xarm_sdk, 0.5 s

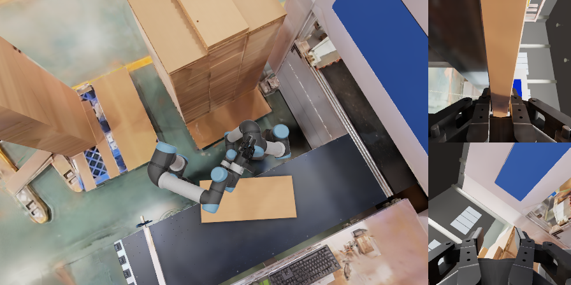R 33 107 683, -60 80 8, 42 40 -81, 44. L 135 -163 12, 56 -83 0, 0 0 100, 17. Camera 196 -194 1941, -18 8 -98, 42 91 0
right.set_servo_cartesian([33.0, 106.8, 683.1, -84.5, -35.1, 33.5])
right.set_gripper_position(444)
left.set_servo_cartesian([134.6, -162.6, 12.4, 90.1, 0.0, 33.8])
left.set_gripper_position(175)

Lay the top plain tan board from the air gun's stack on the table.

right.set_servo_cartesian([-35.6, 132.8, 667.5, -81.7, -30.6, 35.8])
right.set_gripper_position(446)
left.set_servo_cartesian([134.9, -162.5, 12.3, 90.0, 0.0, 33.8])
left.set_gripper_position(0)
